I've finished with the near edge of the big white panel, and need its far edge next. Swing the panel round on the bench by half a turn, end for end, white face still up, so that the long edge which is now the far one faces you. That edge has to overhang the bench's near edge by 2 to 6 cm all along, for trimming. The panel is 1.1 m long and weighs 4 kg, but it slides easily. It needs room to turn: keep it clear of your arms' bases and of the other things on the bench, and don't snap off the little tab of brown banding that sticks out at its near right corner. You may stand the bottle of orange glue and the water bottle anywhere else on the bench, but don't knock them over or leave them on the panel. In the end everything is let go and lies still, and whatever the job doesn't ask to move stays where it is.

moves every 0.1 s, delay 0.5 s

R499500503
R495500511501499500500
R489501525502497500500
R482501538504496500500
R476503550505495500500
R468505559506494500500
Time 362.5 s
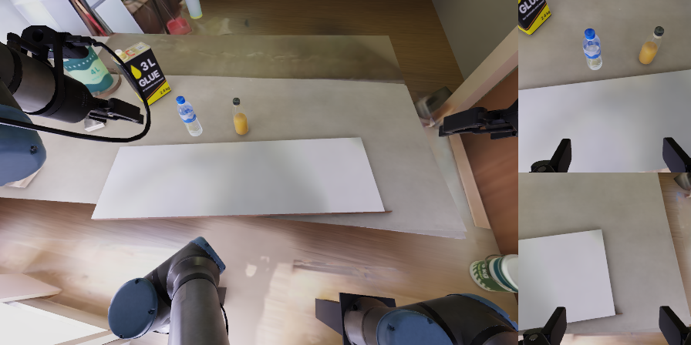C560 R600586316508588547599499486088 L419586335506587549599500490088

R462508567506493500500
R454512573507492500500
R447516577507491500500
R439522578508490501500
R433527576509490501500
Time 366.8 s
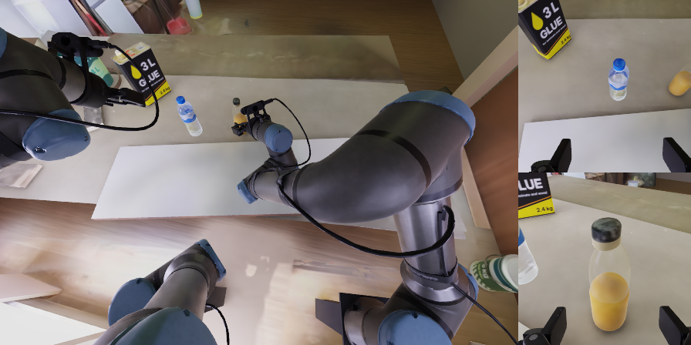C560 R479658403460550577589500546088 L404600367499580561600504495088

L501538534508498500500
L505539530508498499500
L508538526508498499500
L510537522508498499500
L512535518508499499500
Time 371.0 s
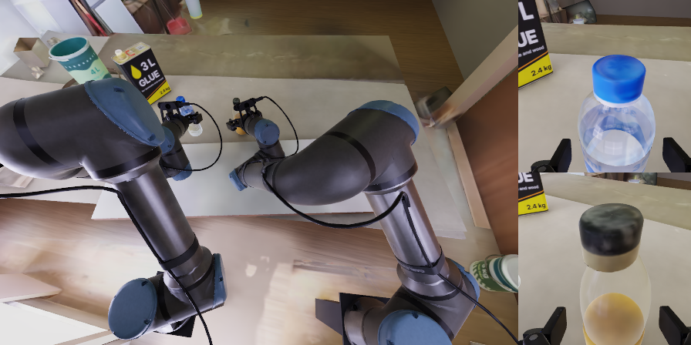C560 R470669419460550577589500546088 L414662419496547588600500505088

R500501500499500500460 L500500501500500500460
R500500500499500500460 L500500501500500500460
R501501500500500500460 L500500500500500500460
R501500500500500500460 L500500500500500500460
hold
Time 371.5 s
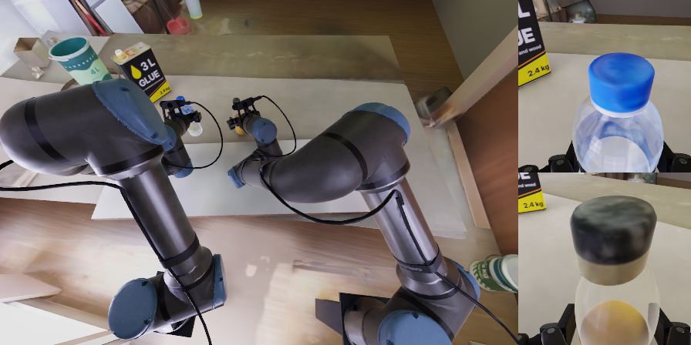C560 R469670421460550577589499546059 L413663422496547588600500505059

hold
hold
hold
R501480500 L500480500
R501460500 L500460500
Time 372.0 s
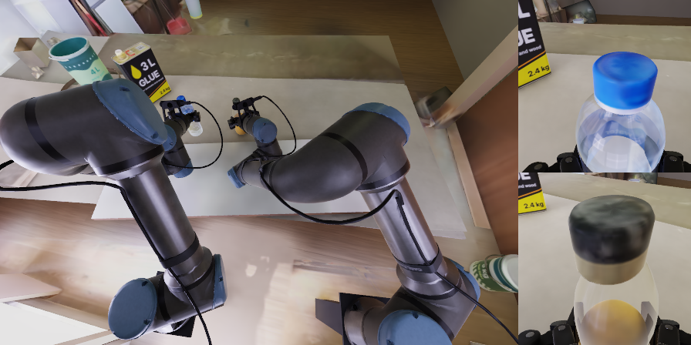C560 R469670421460550577589500546059 L413663422496547588600500505059

R500463500 L500462500
R500482500 L500482500
R500498500 L499497501
L499498501
L499498501
hold
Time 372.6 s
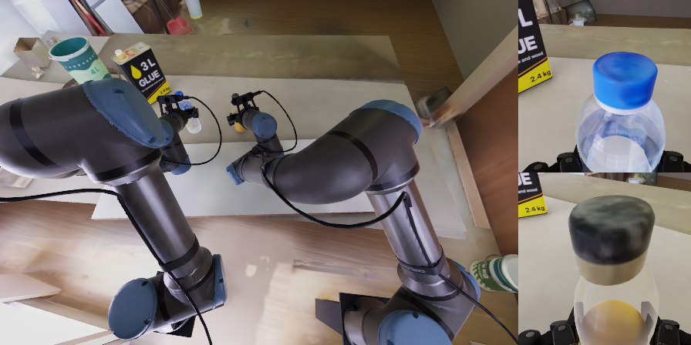C560 R469661421460551577589500546059 L414654422496548588600500505059

L500498500
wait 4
L485499503500498500490
L443500509500491500490
L385502513500483500490
L334507507500475500490
L382506501500483500490
L369506488500481500490
L350507473500479499490
L365506474500480500490
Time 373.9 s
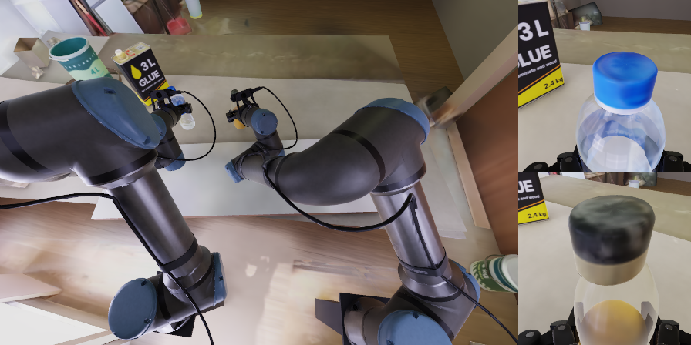C560 R469660421460550577589500546059 L395653425487547587599500515059

L385507466499483499490
L400507463499485500490
L395505460500485500490
L455505481500493500490
L489503495
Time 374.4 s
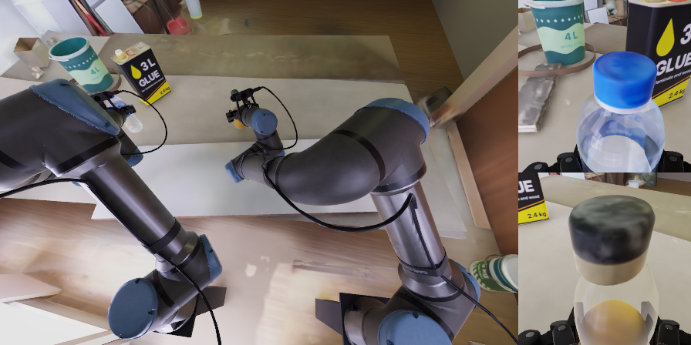C560 R469660421460550577589500546059 L327655418458546578588500547059

L501503500
L501503501
L501503501
L501502500
hold
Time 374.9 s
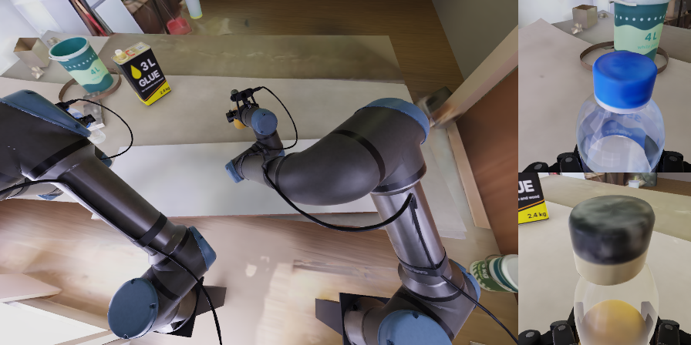C560 R469660421460550577589500546059 L298656407447547571580500560059

hold
hold
hold
R509500507500501500490
R534501529500505500490
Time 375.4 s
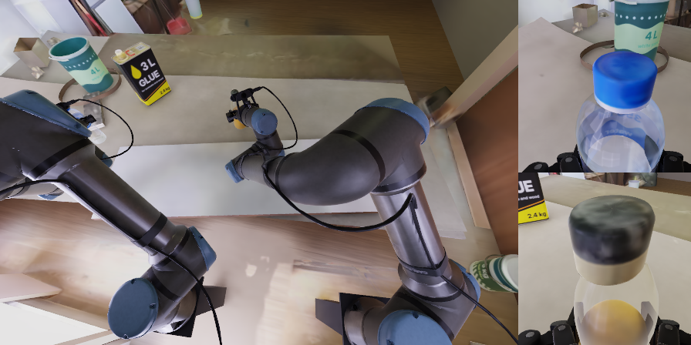C560 R469660421460550577589500546059 L298656407447547571580500560059

R572502558500511500490
R613506583500517500490
R584505558500513500490
R607506562499515500490
R642507567499519499490
R628505560500517500490
R639507548500517500490
R666507542499520500490
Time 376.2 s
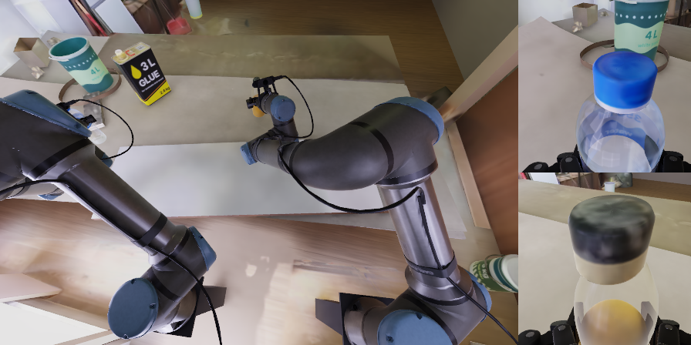C560 R502660445474549583595500530059 L298657407447547571580500560059

R649507536499518500490
R643507520499516500490
R651507510500517500490
R634506508500515500490
R609506497499512500490
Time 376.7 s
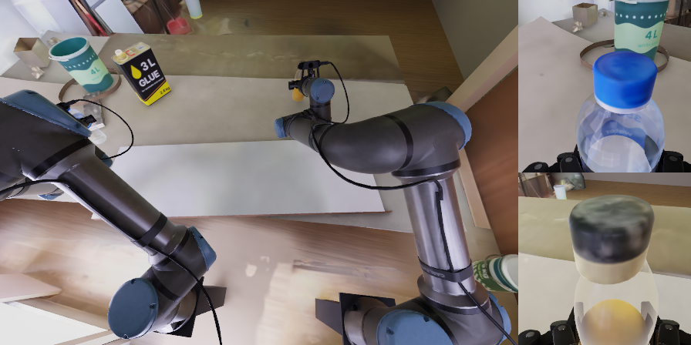C560 R572661471500550587600500500059 L298657407447547571580500560059

R593506493499510500490
R595505491499510500490
R540505495500504500490
R509504499
R500504501
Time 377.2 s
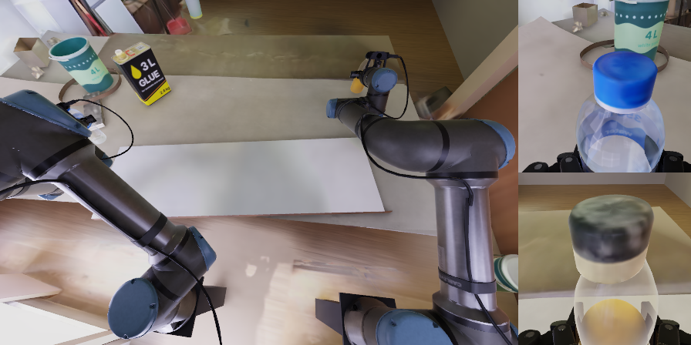C560 R621662475516550585598500481059 L298656407447547571580500560059

R499504500
R499504500
R500504500
R500502500
hold
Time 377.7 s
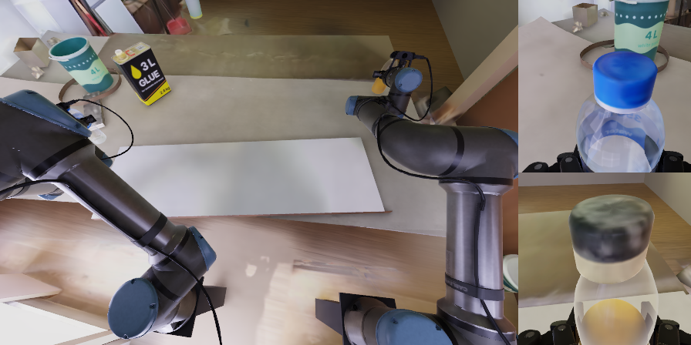C560 R645662472524550583596500472059 L298656407447547571580500560059

hold
hold
hold
R500506500 L500506500
R500512500 L500512500
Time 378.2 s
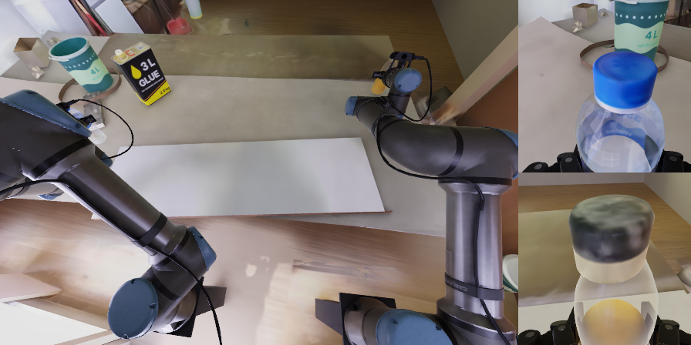C560 R645663472524550583596500472059 L298656407447547571580500560058

R500517500 L500518500
R500514500 L500518500
R500508501500500500530 L500512500500500499530
R500502501500500500530 L500506500500500499530
R500500501500500500530 L500503500500500500530
R500501500500500500522 L500503500500500500521
R500501500500500500510 L500503500500500500508
L500503500
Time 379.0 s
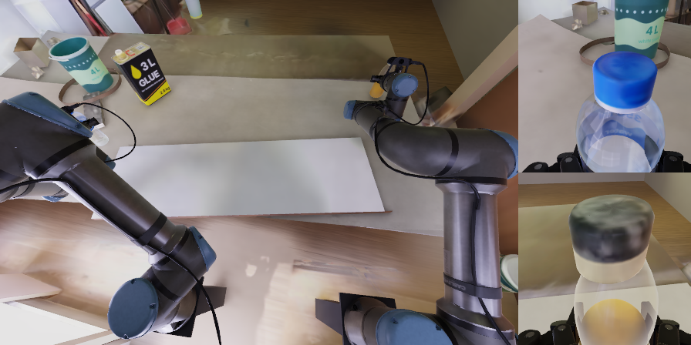C560 R645669472524550583596500472059 L298661407447547571580500560058

L500502500
hold
hold
hold
hold
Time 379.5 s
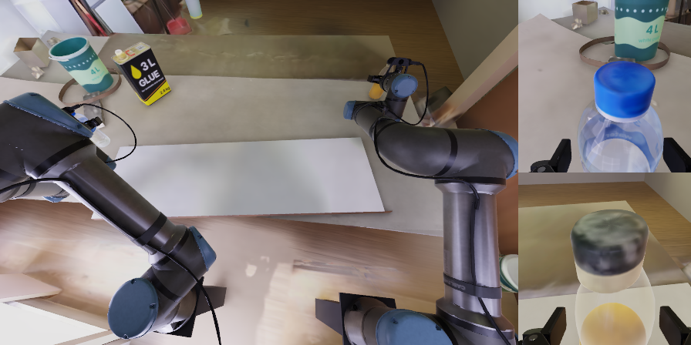C560 R645669472524550583596500472088 L298662407447547571580500560088

hold
R496483485 L509483488
R491466471 L518467476
R488451460 L525452467
R489448461 L525451467
R489450460500501500460 L525451467500500500460
R489450460500501500460 L525452467500500500460
R493467475500500500460 L516469479500500501460
R497485489500500500460 L507486491500500501460
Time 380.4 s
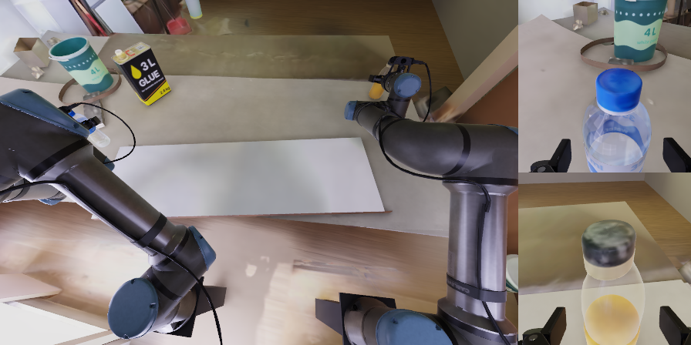C560 R642660464524550583596500473088 L303653401447547571580499560088

R500498500500500500460 L501499499500500500460
R501500499500500500460 L501500500500500500460
R500499500500500500470 L501500500500500500468
R500499500500500500485 L500499500500500500485
R500500500500500500495 L501500500499500500494
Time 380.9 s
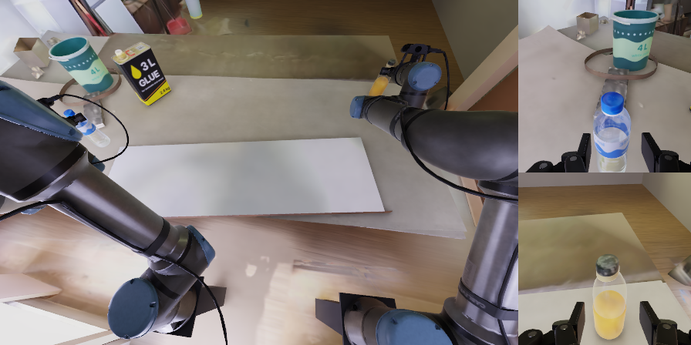C560 R638644451524550583596500472046 L311637389447547571580500560047

hold
hold
hold
hold
L500501501
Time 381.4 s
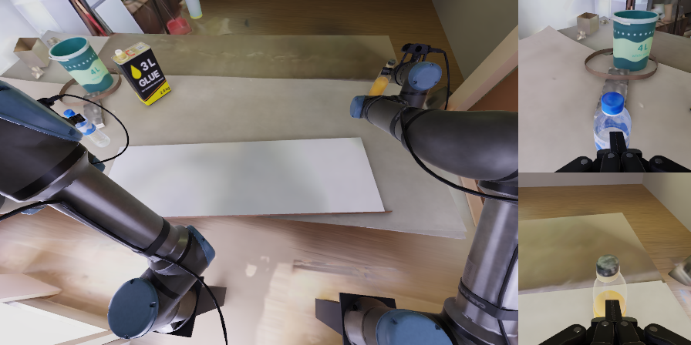C560 R638644451524550583596500472000 L311637389447547571580500560001

L501506504498501499500
L503514509494503497500
L506524514490504495500
L510530518487505494500
L514535520485506493500
L518539521482508493500
L522541520480509492500
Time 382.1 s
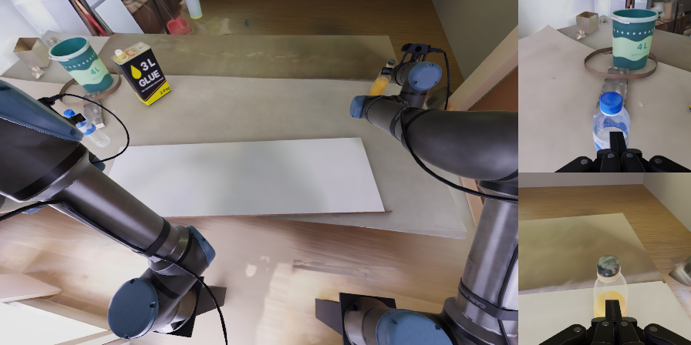C560 R638644451524550583596500472000 L312638390449550570581501559001

L528542518479510492500
L532542515478511491500
L537541512477512492500
L539538508476513492500
L542534504477514492500
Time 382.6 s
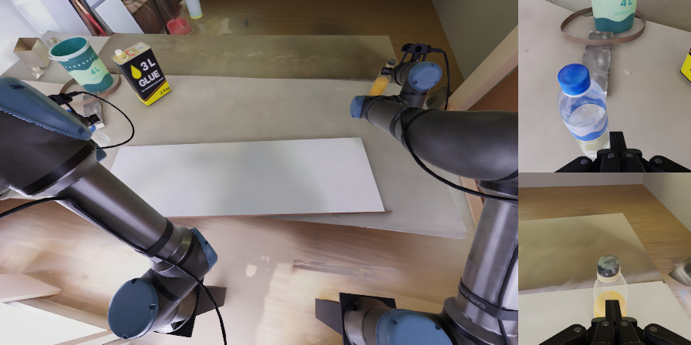C560 R638644451524550583596500472000 L319653399462571560587505549001

L542529500478514492500
L541525497479514492500
L539520495480513493500
L536516493482512494500
L532512492485511495500
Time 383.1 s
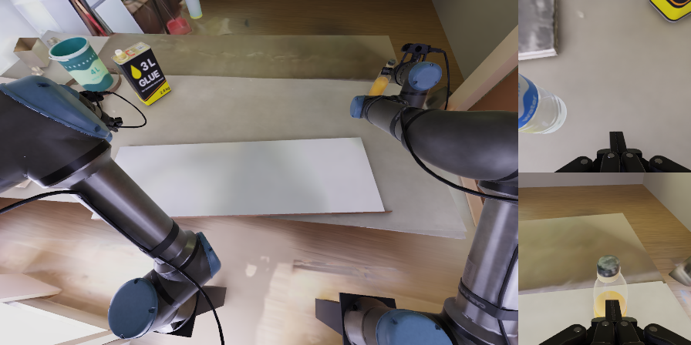C560 R638644451524550583596500472000 L335670404482592535595508529001

L526509492488509495500
L519506494491507496500
L512504496494504498500
L505503498497502499500
L502503499
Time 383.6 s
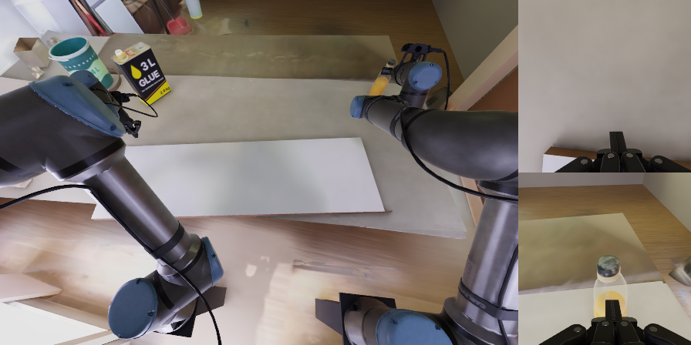C560 R638644451524550583596500472000 L353678402496600509600503508001

L500503500
L500503499
L500503499
L500502499
L500502500
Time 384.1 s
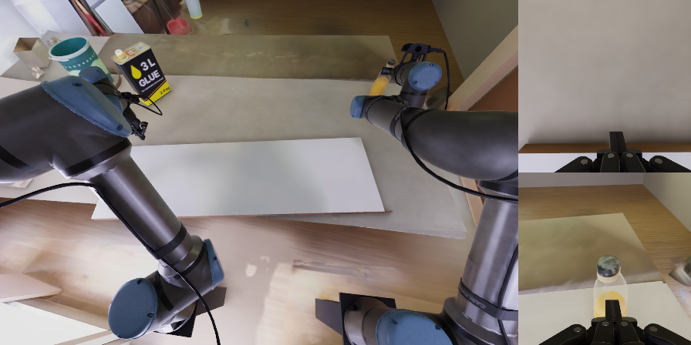C560 R638644451524550583596500472000 L358679400500600500600500501001

hold
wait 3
R491501499499500501500
R463504497497497503500
R423508492493494507500
R383512483489491511500
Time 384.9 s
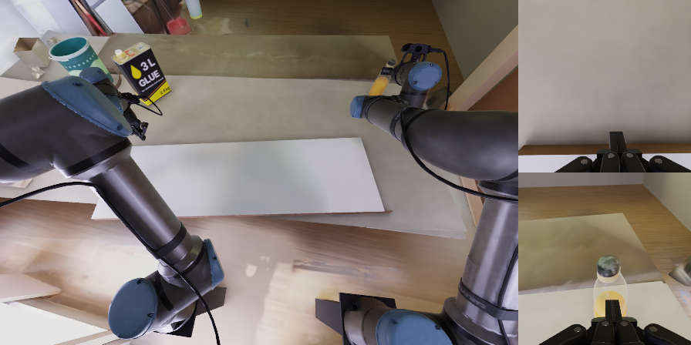C560 R638644451524550583596500472000 L358680400500600500600500501001

R353517466485489513500
R398511473489492509500
R389513457487491508500
R370519433482491509500
R385517439484492508500
R393518423483492506500
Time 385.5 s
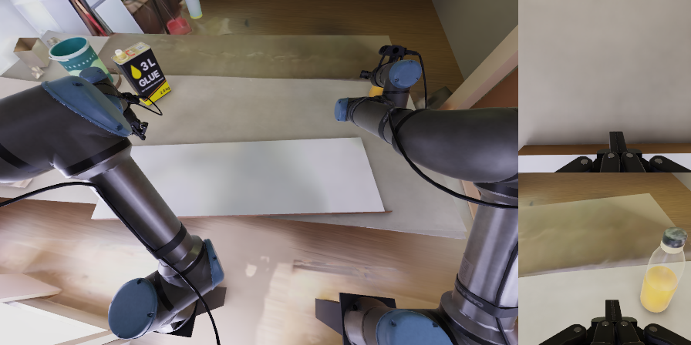C560 R595649443507564576598510483000 L358680400500600500600500501001

R389524396479491505500
R402521406482492504500
R421519397482494502500
R429525376479494499500
R438521390482494498500
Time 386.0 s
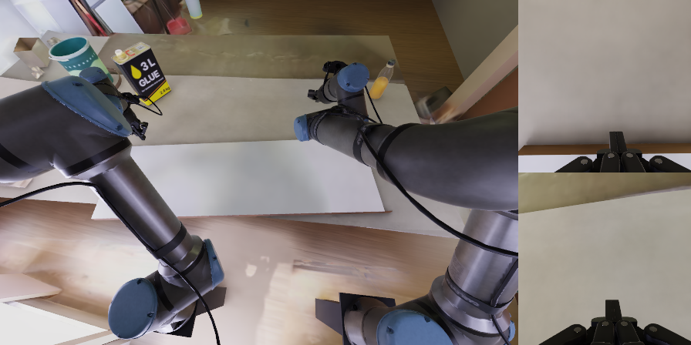C560 R553656422492578562598518490000 L358680400500600500600500501001

R460519394484495496500
R473522384483495494500
R477518398485496495500
R492516411488497494500
R502517412489497492500
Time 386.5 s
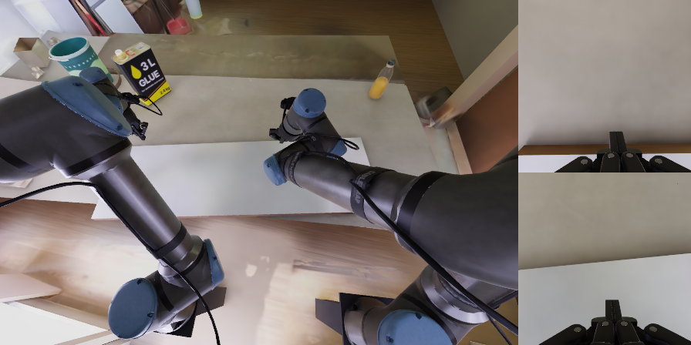C560 R510667367484594530598518496000 L358680400500600500600500501001

R508520394487496490500
R512515425491498491500
R510509455494499494500
R505504480497499497500
R502501495
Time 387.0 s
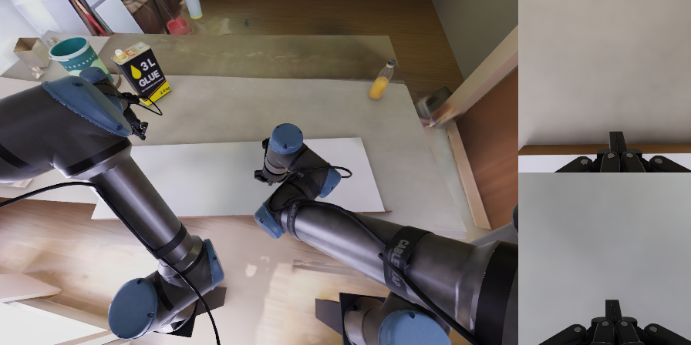C560 R504676319494600507600506500000 L358680400500600500600500501001

hold
hold
hold
R500506501 L500506499
R500512502 L500512498
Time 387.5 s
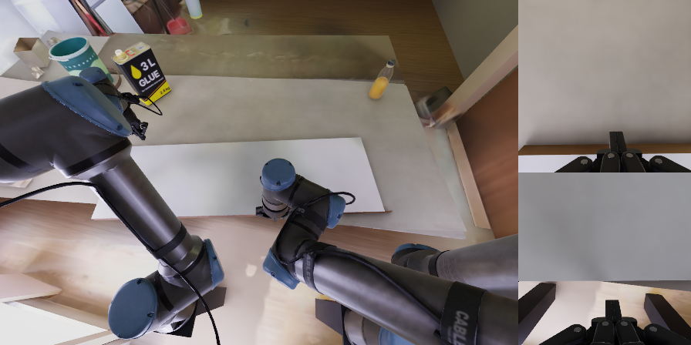C560 R506680303500600500600500502000 L358680400500600500600500501001

R500517502 L500517496
R500517502 L500517496
R500516503 L500517496
R500511502 L500512498
R502506507 L499506497
R504501511500499500500 L499501497500499500500
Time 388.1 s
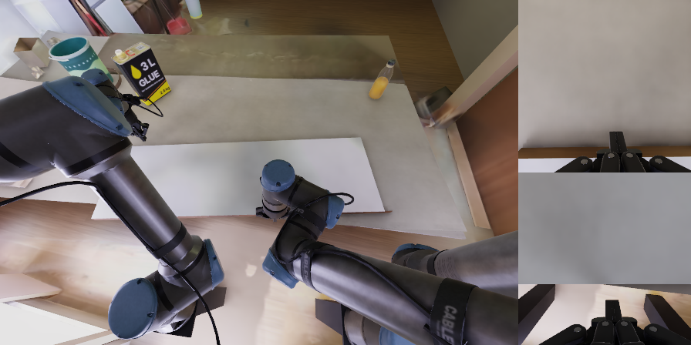C560 R506683303500600500600500502000 L358683400500600500600500501001

R505500516 L499501496500498500500
R505500515500498500500 L499500497500497500500
R505500517501498500500 L498498497
R505500517501497500500 L498497497500497501500
R505499517 L498498497
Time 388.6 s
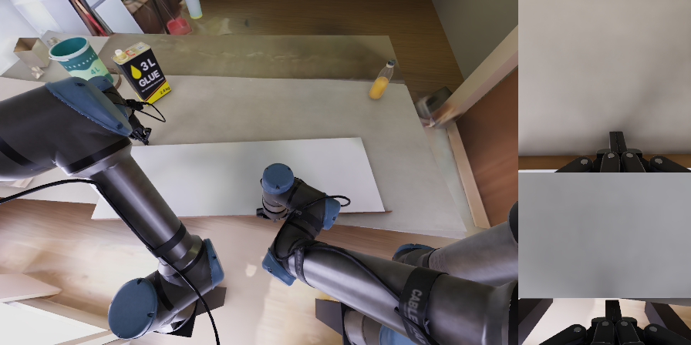C560 R507687306500600500600500502000 L358688398501600500600499501001

R504499518500497500500 L498498497500497500500
R503499512 L499498498
R503500512 L499498497500498500500
R504500512501498500500 L499498498500498500500
R505500517 L498499498500497500500
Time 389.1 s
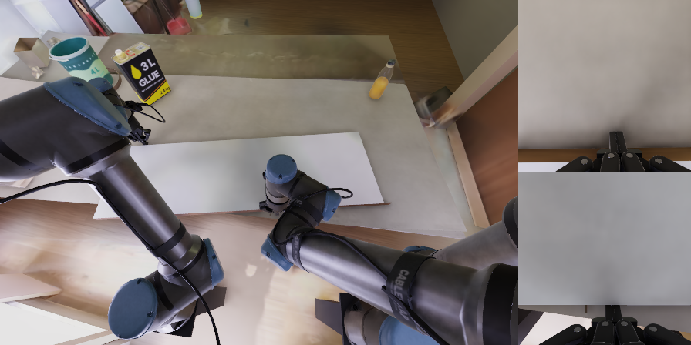C560 R509687312500600500600500506000 L357688397500600500600500506001

R505499517501497500500 L498499498500497500500
R505499518500497500500 L498499498500497500500
R505499517500497500500 L498499498500497500500
R505500517500497500500 L498499497500497500500
R505499517 L499499497500497500500
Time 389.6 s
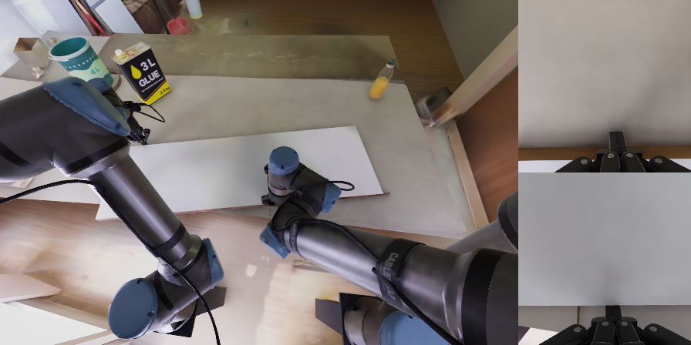C560 R511688318500600500600500509000 L356688397500600500600500509001

R504499512 L499499497
R503499512501498500500 L499499497500498500500
R504500512501497500500 L499499497500497500500
R505500517501496500500 L499499497500496500500
R505499518 L499499497499496500500
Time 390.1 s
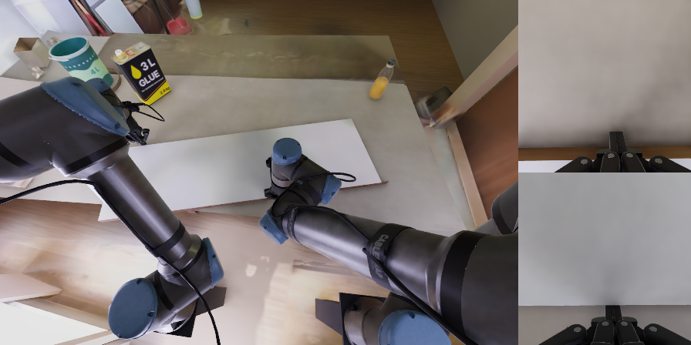C560 R514687325500600499599500513000 L356688396500600500599500513001

R505499518500497500500 L499499496499497500500
R505499517500497500500 L498499496500497500500
R505500517500496500500 L498499497500497500500
R504500517 L498499497500497500500
R503499512 L499499498
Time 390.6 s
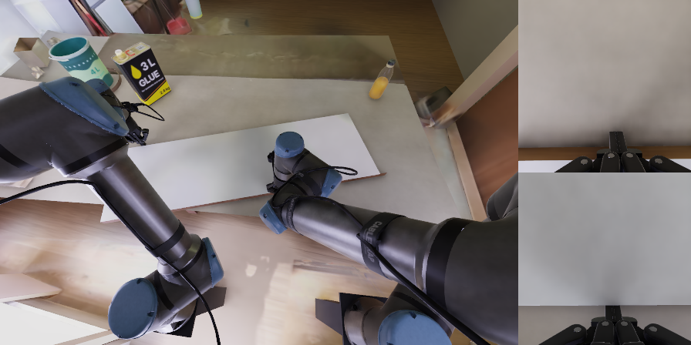C560 R516687331500600500598500517000 L355688396500600500598500517001

R503499511500498500500 L499499497500498500500
R503499513500497500500 L500499496500497500500
R504499518501496500500 L499499495500496500500
R504499518501497500500 L499499495500496500500
R504500518501497500500 L499499495500497500500
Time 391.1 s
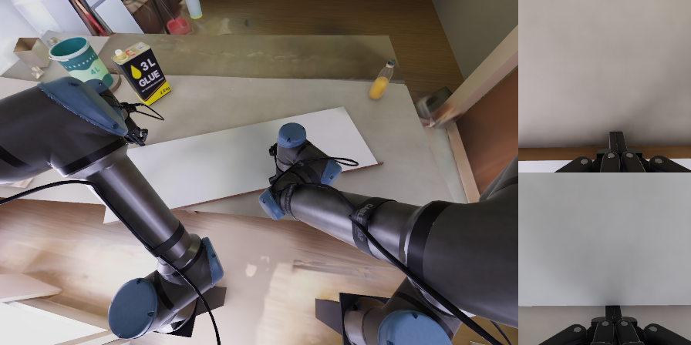C560 R518687338500600500598500521001 L354688395500600500598500521001

R504500518500497500500 L500499495500497500500
R504500517500497500500 L500499495500497500500
R504499517500497500500 L500499495500496500500
R503499511 L500499496
R502499512501498500500 L500499496500498500500
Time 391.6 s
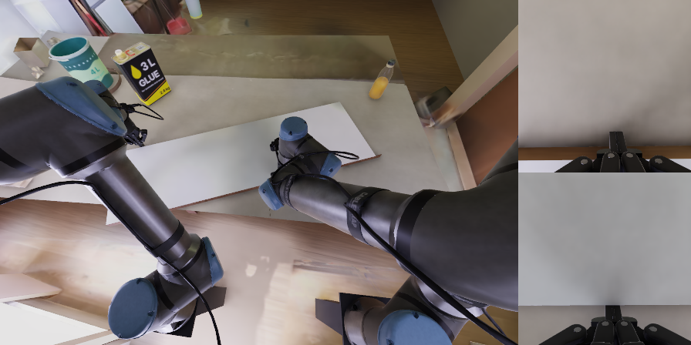C560 R520687344500600500597500526000 L354688394500600500597500526001

R503500513501497500500 L500499495499498500500
R504499518501496500500 L500499494499496500500
R504499518500496500500 L500499494500496500500
R503499518500497500500 L500498494500496500500
R503500518500497500500 L500499494500497499500
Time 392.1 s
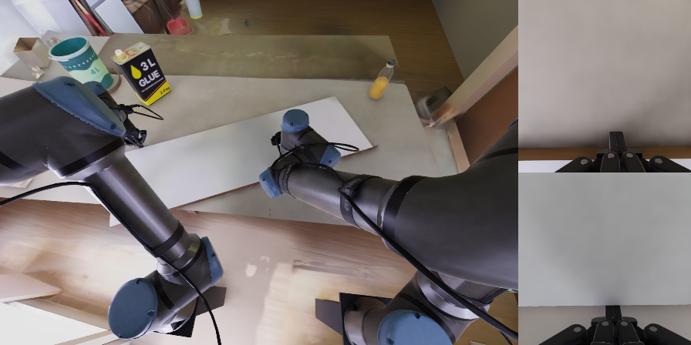C560 R522687349500600499595500530000 L354688393500600500595500530001

R503500517500497500500 L500499494500496499500
R503499518500496500500 L500499494500496500500
R502499512 L501499496
R502499512501498500500 L501499495
R502500512501498500500 L502499494500498500500
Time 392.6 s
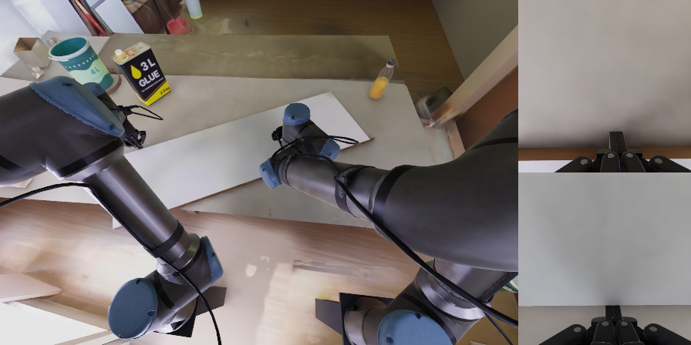C560 R524687357500600500594500535000 L353688391500600500594500535001

R503500518501497500500 L502499493500496500500
R503499518500496500500 L501499493500495500500
R503499518500496500500 L501499493500496499500
R503499517500496500500 L502499492500497499500
R502500518501496500500 L502499493500497500500
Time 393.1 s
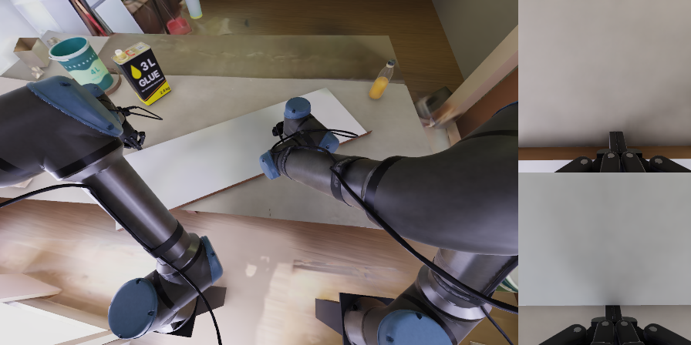C560 R525687363500600500592500539000 L353688389500600500592500539001

R502500518500496500500 L502499493500496500500
R501500512 L501499495
R502499512500498500500 L502499494500497500500
R502500512501498500500 L503499493499497500500
R502499518501496500500 L503499491499496500500
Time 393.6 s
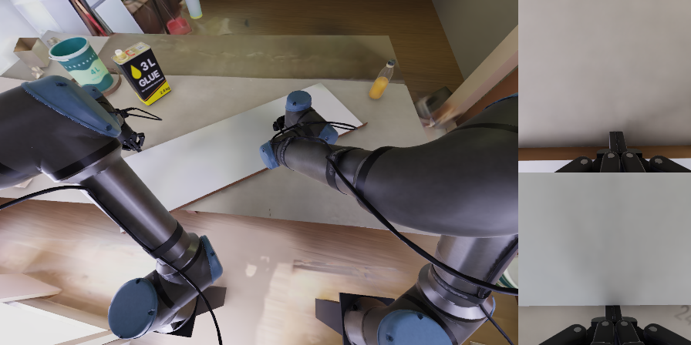C560 R526687370500600499589500545000 L354688386500600500590500544001

R502499518500496500500 L503499491500496500500
R502499518500496500500 L503499491500496500500
R502500517500496501500 L503499491500496500500
R501500517501496501500 L503499492500496499500
R501500518500496500500 L503500491500496499500
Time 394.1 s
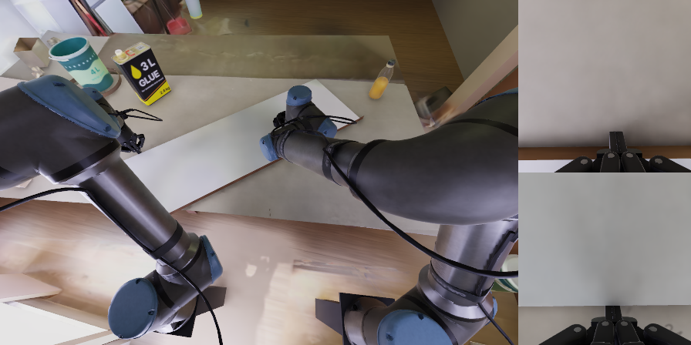C560 R528688376500600500587500549000 L354688384500600500587500549001

R501500512 L503499494
R501499512500497500500 L504500493500498500500
R501499513501497500500 L504499492500497500500
R501499518501496500500 L505499490500496500500
R501500518501496500500 L505499490500495500500
